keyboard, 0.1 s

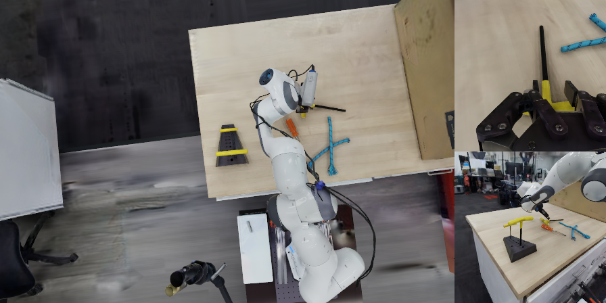R 385 1222 307, 71 70 -11, -19 4 -98, 45. Camera 1271, 0 100 7, 100 0 0

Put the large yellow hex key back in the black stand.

> f1 w1 x1
